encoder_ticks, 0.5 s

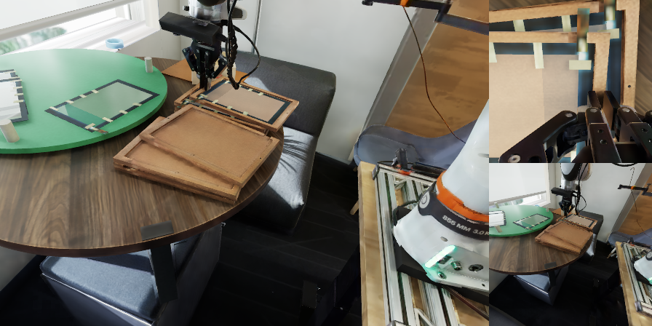R joints -5 22 -9 -108 4 131 78, 616 -151 56, 0 0 -100, 100 -9 0, 12. Camera 295 485 391, 21 -74 -65, -93 -36 12
1990,2301,1940,824,2095,3533,2940,12

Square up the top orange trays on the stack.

1990,2301,1941,825,2101,3529,2941,23
